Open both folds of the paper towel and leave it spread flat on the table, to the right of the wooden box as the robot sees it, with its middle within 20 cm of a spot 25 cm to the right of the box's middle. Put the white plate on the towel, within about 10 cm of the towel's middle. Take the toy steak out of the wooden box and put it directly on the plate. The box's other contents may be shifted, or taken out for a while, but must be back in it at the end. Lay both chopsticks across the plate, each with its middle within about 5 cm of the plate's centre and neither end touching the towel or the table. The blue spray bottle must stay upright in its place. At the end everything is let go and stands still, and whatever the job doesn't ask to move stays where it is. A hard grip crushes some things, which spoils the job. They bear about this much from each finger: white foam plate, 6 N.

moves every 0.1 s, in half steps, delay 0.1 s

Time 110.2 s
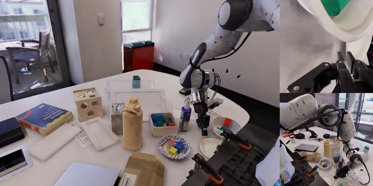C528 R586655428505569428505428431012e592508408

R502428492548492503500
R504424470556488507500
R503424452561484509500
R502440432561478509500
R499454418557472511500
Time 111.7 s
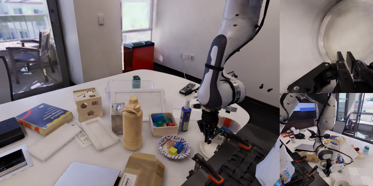C528 R583651410507599484545483412012e586480394

R508488502506502502500
R506488502506502502500
R506490500
R504490498
R502490498
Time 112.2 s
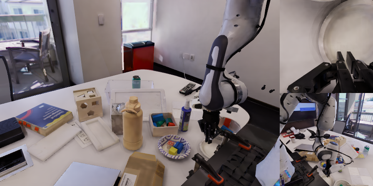C528 R584650410506599487545485412012e586480394

R500490500
R498492502
R498494502
hold
hold
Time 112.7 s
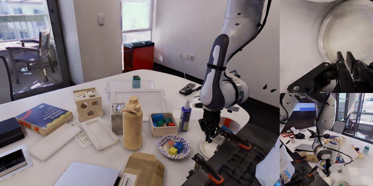C528 R584649411506599488545486412012e586479394

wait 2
R502508498
R504512498
R506524496
R508536496
R508546498
R506554502
R499550510
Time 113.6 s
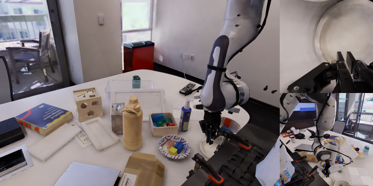C528 R585651409507599487545485412012e586480395

R491546517
R483538521
R475530523
R469526522
R465522522
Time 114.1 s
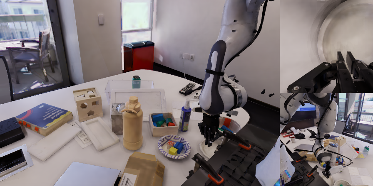C528 R584654410506599487545485412012e585484397

R463522520
R463522518
R465522514
R469522514
R474520509498504498500
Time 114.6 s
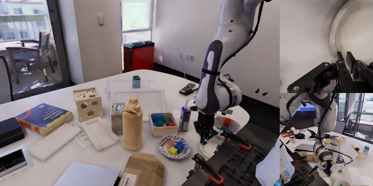C528 R579655413505599488547487412012e583484397

R478520507498506498500
R484520505498506498500
R488520503498506498500
R490520503498506496500
R490520501498506496500
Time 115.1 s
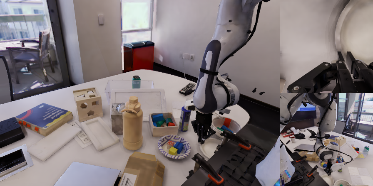C528 R577655414505599489547487413012e582484397

R490520501498506496500
R492520502
R496516502
R500510502
R504504502
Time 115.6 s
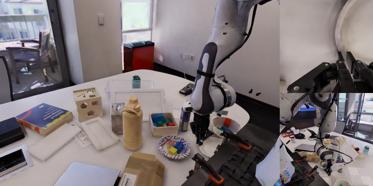C528 R575657414506599487545486412012e580486397

R506498502
R504494502
R502494500
R500494500
R500494498
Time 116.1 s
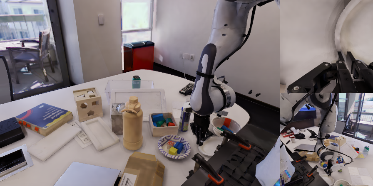C528 R576658415507599487544486411012e580487398

R500494498
R500494498
R500494498
R500494498
R500494498
R500492498
R500490498
R500490496
R500488498
R500486498
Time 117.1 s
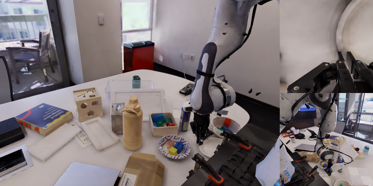C528 R576657415507599488544486411012e580486397

R500484498
R500484498
R502482496498496502500
R504480494498494504500
R509480489495482510518
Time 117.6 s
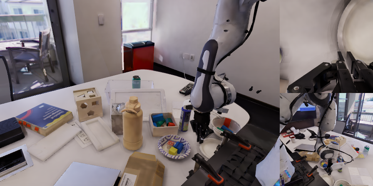C528 R576654415507599487544486411012e582484396

R515480487493472518518
R525484483488458529515
R535488480486448535506
R541492478484440541500
R539496478482436543500
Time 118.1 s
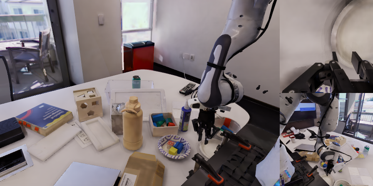C528 R579652411499598481563486424030e595482397

R533498478480436543540
R527504482478436541540
R521510489478438539540
R518518493476438537540
R516526493476444535537
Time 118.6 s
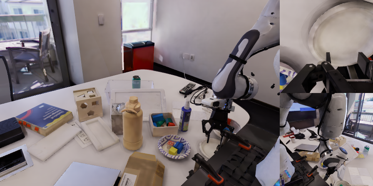C528 R589649404489592462589493456055e621483395

R516530493476448533529
R514532495478458529520
R512532497481464525510e575578508
R506530502487474521500e574572502
R500528506493484518500
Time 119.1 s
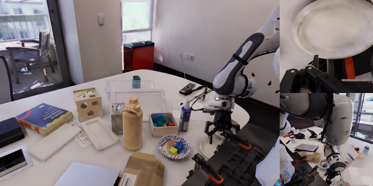C528 R595650400491583444599500484088e631489396

R495526510497492514500
R491524515501496512500
R487520517501498510500e528534500
R485518517503498510500e524530501
R485516517503498510500
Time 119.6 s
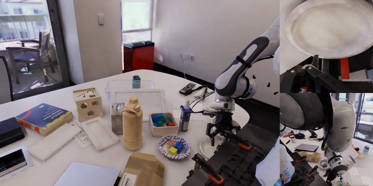C528 R596651399491580441599503489088e637493395

R487518515502500508500
R489516513502500508500
R492512508
R494508504
R498502502
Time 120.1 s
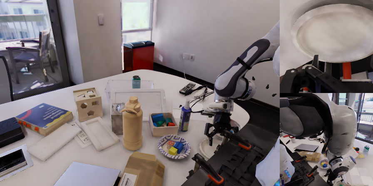C528 R595653401488580442599507489088e639496395

hold
hold
R500496500
R502496500
R502496498
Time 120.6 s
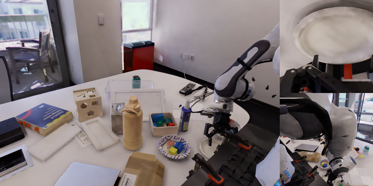C528 R594653401487580442599508489088e640497395

R504496498
R504496498
R504496498
R504496498
R506498498
R508498496
R513500489
R517502485e533508484
R523504481e543512478
R525504479
R519506477498506500500
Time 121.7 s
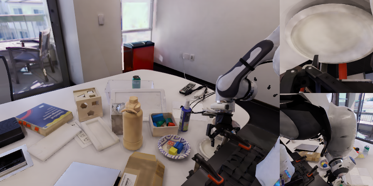C528 R598653399490581442599507492088e642497394

R515506479498506500500
R505506484498506500500e543522480
R501506488e543526480
R493506490498506500500
R490508495498506502500
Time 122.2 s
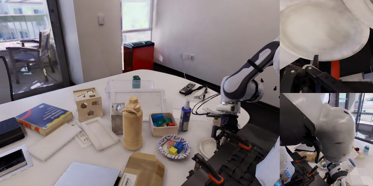C528 R602653397490581442599506492088e647497391

R486508497498506502500
R484508499498506500500
R484506499498506500500
R486506499498506500500
R490506499
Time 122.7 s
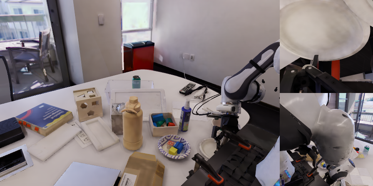C528 R602653396489581442599507491088e649498390

R494506500
R498506502
R502504504
R502502506
R502500504
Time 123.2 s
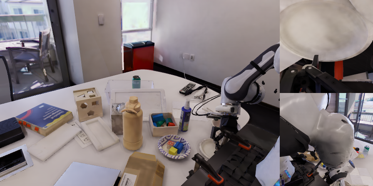C528 R601654396487581442599507489088e650500389

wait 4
R500502500
R500504500
R500510500
R500516500e512524499
R500522500e516530499
R500526500
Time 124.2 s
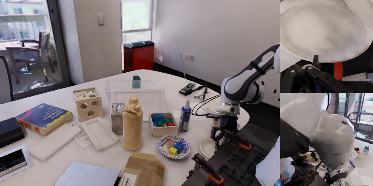C528 R601655396488581442599507490088e651501389

R496524500
R496520500
R496514500
R496508502e516520493
R494506504e516518493
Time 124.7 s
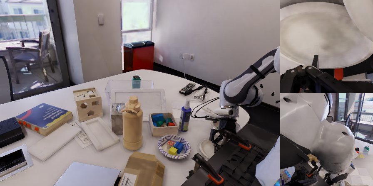C528 R600658397488581442599507490088e652505390

R488504507
R484504507502502500500
R482504507
R480502509504502500500
R480502509e504508500
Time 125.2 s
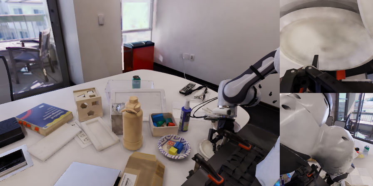C528 R598659398489581443599507490088e653507389

R481502511e504508500
R479504511504502500500
R478504509
R478504509504502502500
R480504509
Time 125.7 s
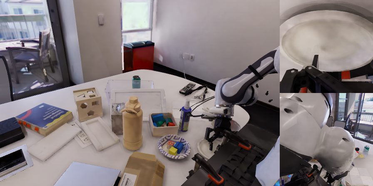C528 R596658399489582444599506490088e653507390

R482504509
R484504509504502500500
R486504507
R490506507
R490506505
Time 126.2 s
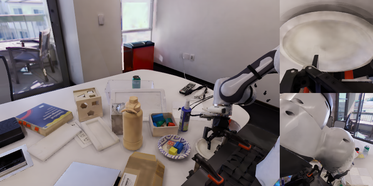C528 R594658400489583445599507489088e653508390

R492506504
R492506504
R492506504
R492506504
R496504502
hold
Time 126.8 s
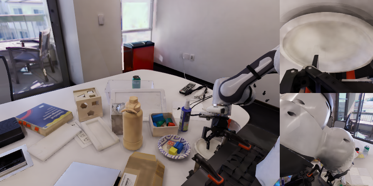C528 R592658401488583445599507489088e652508390

R504504500
R504502498
R504500500
hold
hold
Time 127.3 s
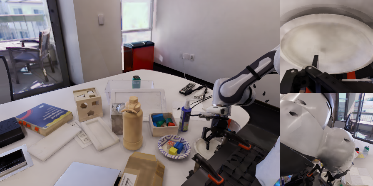C528 R593659401488583446599507489088e652508391

hold
R502496500
R502494500
R502486500
R504478500
R498466504502502498500
R495454510502506496500
R481446521502514492460
R472442530499522488460
R464444540497532482460
R461450546497538478460
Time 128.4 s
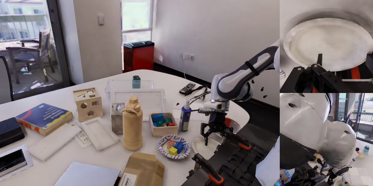C528 R589655406487585449598504482071e650505391

R469456548494546470460
R475460549494552466467
R490460543494560462476
R502460536496566460486
R514464529494568458495
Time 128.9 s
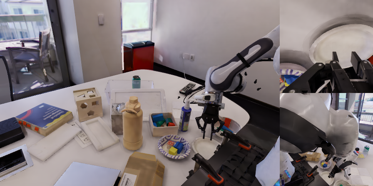C528 R583649415487586451587486453026e645501394

R521468525490570459500
R525478519484570459500
R523484519478568459500e455478517
R519494517471562456500e445494527
R515498515465556454500
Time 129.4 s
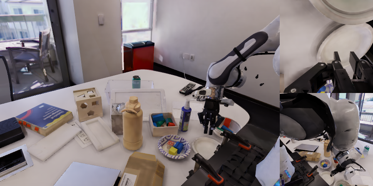C528 R586646420487586450553464423023e639496395

R503502518463546450500
R491506521459538450500
R483512519459528452500
R477518517461522456500
R479520513468518466500
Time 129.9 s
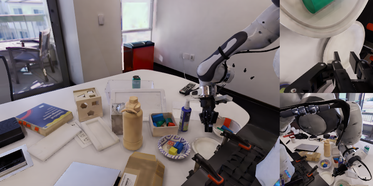C528 R587646424499577437518438424023e627500402

R484518509473514475500
R492512502479512487500
R498506498486510495500
R502500494488508499500
R501496490490506501500
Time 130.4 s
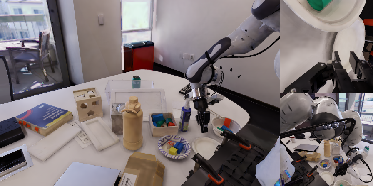C528 R585649427506571430505429429023e618509407

R499494488490506501500
R497492486490506501500
R497496488492504500500
R498498492
hold
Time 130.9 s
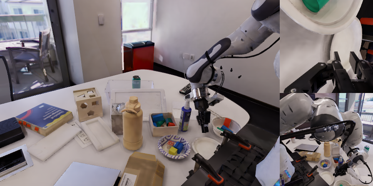C528 R585648425504568427503427432023e618510407

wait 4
R498504502
R494508504
R490520507
R488530507500498500500
R486536505
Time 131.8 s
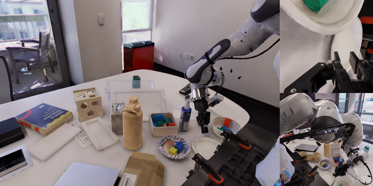C528 R584650425503567426503426433023e618511408

R486538503500494500500
R492532498
R500526496502494498500
R506520492504494498500
R509514487504494498500
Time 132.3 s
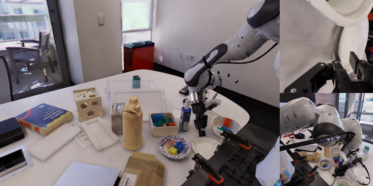C528 R582654424503566425504425434023e617516409

R509512485506496498500
R509510479506494498500
R507508480506494498500
R509506479506496498500
R509504483506496498500
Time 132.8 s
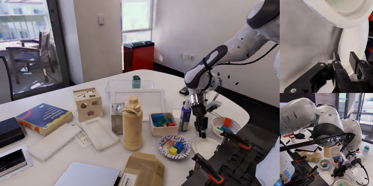C528 R582655422503566425504424435023e617516409

R511502487508496498500
R512502491508496498500
R512500493508496498500
R512498495508496498500
R512498497508496498500
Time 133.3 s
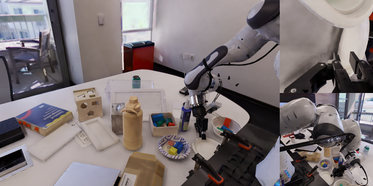C528 R582656420503565424504424435023e618516409

R512498497508494498500
R512496495506496500500
R508494494
R506494496
R502498498
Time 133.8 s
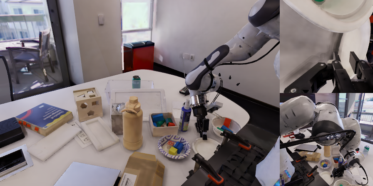C528 R583656420504568427504426432023e618514408

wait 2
R498504502
R498504502
R498504502
R498504502
R498504502
R498504502
R498504502
R498504502498500500488
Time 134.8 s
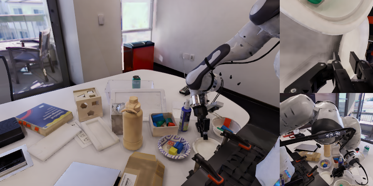C528 R583655420504568427504427432023e618513408

R498504502498500500488
R498504502498500500491
R498502502
hold
hold
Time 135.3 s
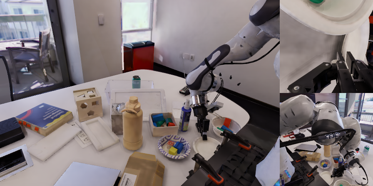C528 R583656420504568427504427432011e618514408

hold
hold
hold
hold
hold
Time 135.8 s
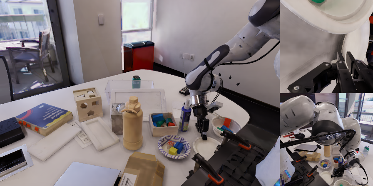C528 R583656420505568426504426432011e618514408

R500498496
R500496494496500500500
R500496492
R499494490492502500500
R497494490492502500500
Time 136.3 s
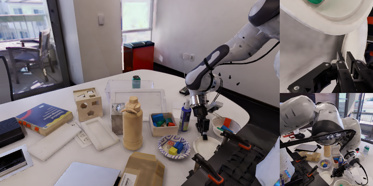C528 R584655419505566425504425434011e618514408

R495494488490502501500
R493494488488502501500
R491494488488502501500
R491494490488502503500
R493494488488502503500
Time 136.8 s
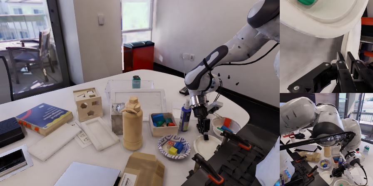C528 R584654417506562422503421438011e617516409

R495494486486502503500
R495496486488502503500
R495498484490502503500
R493500484492502504500
R493500484494502504500
